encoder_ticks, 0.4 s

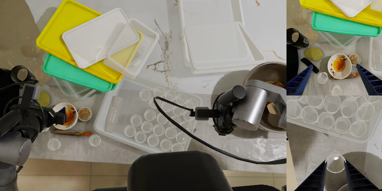R joints -49 -83 54 -130 -79 72 -113, 267 -243 92, 1 16 -99, 99 -11 -1, 41. L joints -3 39 26 -138 53 101 86, 346 324 174, 55 -14 -82, -26 -97 -1, 103. Camera 140 23 1068, 23 -2 -97, -8 -100 0
1487,1102,2665,568,1151,2862,763,41,2010,2487,2343,474,2648,3201,3029,103

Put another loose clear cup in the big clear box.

1327,1351,2695,643,1171,3006,854,38,2010,2487,2343,474,2648,3201,3029,103
